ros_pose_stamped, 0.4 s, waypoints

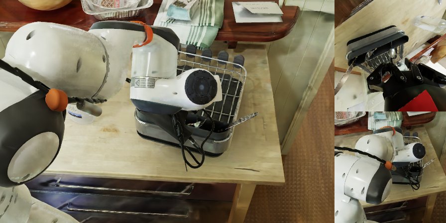R 514 -79 247, 50 38 -78, 6 88 46, 48. Camera -130 -340 1050, 57 25 -78, 40 -92 0
pose: {position: {x: 0.5142, y: -0.0790, z: 0.2469}, orientation: {x: 0.090, y: 0.940, z: 0.223, w: 0.242}}
gripper: {position: 0.0481}

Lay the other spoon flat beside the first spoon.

pose: {position: {x: 0.5244, y: -0.0912, z: 0.2436}, orientation: {x: 0.088, y: 0.939, z: 0.217, w: 0.251}}
gripper: {position: 0.0479}
